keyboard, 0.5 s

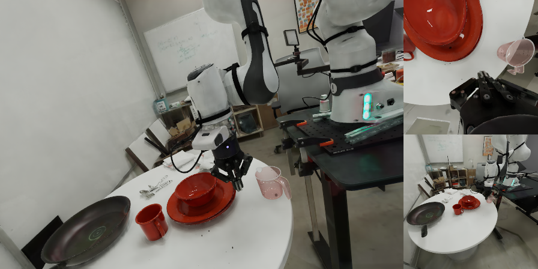R 3 339 490, 2 100 1, 99 -3 16, 3. Camera 455, -10 30 95, 95 31 0

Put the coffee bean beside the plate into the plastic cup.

> d48 w36 e11 x3
